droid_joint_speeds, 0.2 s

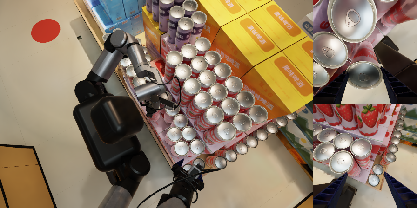R joints 119 -55 -107 -144 10 -32 26, 251 -330 260, 64 30 -70, 43 -91 0, 93. L joints -112 52 -66 -120 111 89 37, 243 31 214, 5 -6 -100, -71 -70 0, 77. Camera 132 -195 1145, 14 25 -96, 87 -50 0

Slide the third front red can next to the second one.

[0.15, -0.02, -0.50, -0.07, 0.25, -0.01, 0.64, 0.12, 0.03, 0.22, 0.00, -0.15, 0.04, -0.02, 0.07, 0.37]
